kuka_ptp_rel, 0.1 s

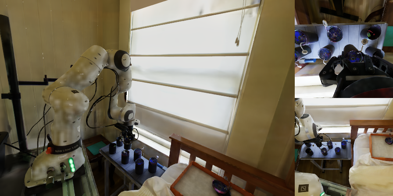R joints 21 39 1 -136 -11 172 20, 415 187 -43, -4 -1 -100, -24 97 0, 62. Camera -13 -613 556, 59 78 -22, 81 -58 7

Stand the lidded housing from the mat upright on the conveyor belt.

PTP_REL {A1 -0.03, A2 0.92, A3 -0.04, A4 0.43, A5 0.00, A6 0.66, A7 -0.08}
GRIP(21.5)
